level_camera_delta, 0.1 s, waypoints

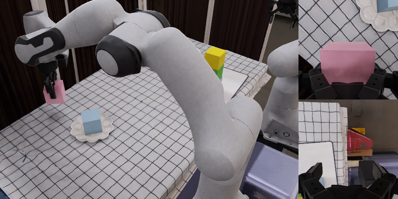R 584 533 1216, 0 100 0, 78 0 -63, 85. L -388 707 958, 1 100 0, 14 0 -99, 64. Camera 840, 0 62 79, 100 0 0

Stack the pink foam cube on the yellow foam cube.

R499500500500500500500 L517488506500500500461
